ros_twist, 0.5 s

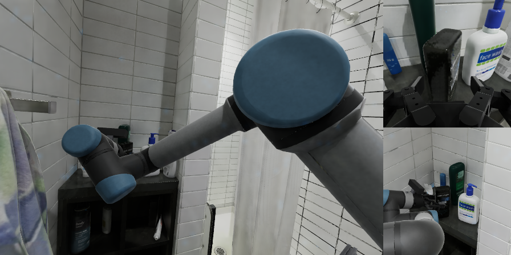R 681 422 389, 79 -43 -43, -47 -88 2, 72. Camera 24 518 591, 85 -53 -8, -52 -85 9

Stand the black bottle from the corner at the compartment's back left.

twist: {linear: {x: 0.010, y: 0.002, z: -0.014}, angular: {x: -0.03, y: -0.06, z: -0.18}}
gripper: {position: 0.060}
